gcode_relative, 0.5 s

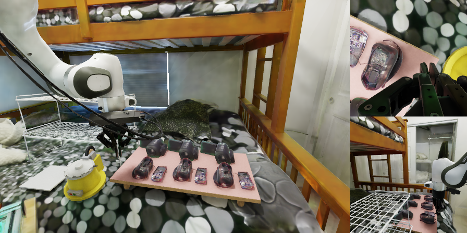R 390 117 193, 0 0 -100, -91 41 0, 8. Camera 217 -471 509, 57 77 -30, 80 -60 -2

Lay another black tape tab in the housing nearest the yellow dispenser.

G91 G1 X47.0 Y-16.5 Z-36.4 A0.3 B-0.9 C-3.4 S0.2
